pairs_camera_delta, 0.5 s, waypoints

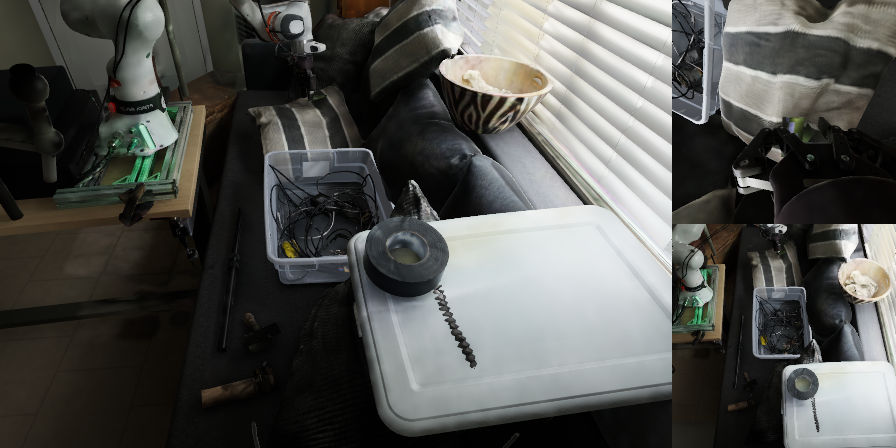R -117 -519 1717, 7 87 48, -48 -40 78, 57. Camera 624, 0 -75 -66

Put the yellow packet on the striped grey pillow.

position x=+3 y=-22 z=-28 rotation rx=+0.3 ry=+0.3 rz=-0.2 grip=+1
